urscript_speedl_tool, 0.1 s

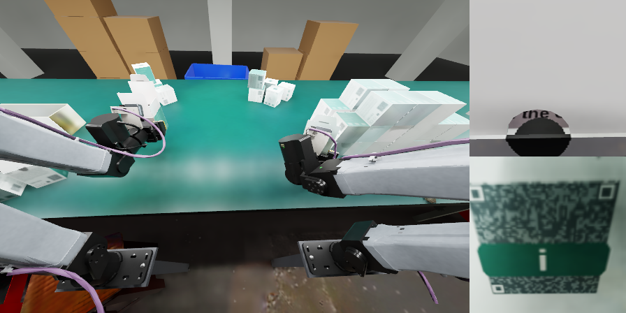R 288 329 322, 65 19 73, 76 -19 -62, 81. L -335 318 435, -9 15 98, 100 2 8, 81. Camera 466, 2 76 65, 100 -2 0

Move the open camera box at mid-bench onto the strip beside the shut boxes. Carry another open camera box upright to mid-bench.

speedl(in_tool([0.003, 0.141, 0.029, -0.21, -0.01, 0.02]), a=5) # right
rq_move(48) # right
speedl(in_tool([0.011, 0.103, 0.016, -0.06, 0.04, 0.02]), a=5) # left
rq_move(49) # left
